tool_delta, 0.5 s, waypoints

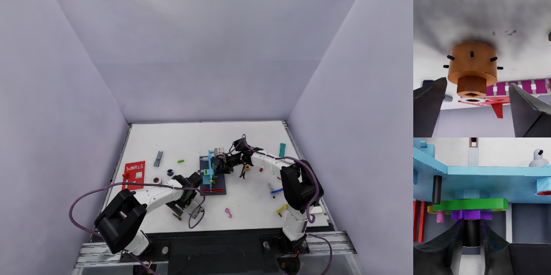R 58 796 400, -85 53 -6, -5 4 100, 20. L -166 837 278, -23 96 13, -55 -2 -83, 76. Camera 878, 0 79 62, 100 0 0

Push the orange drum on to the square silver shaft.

R504499505497497492487 L502496514502501500501
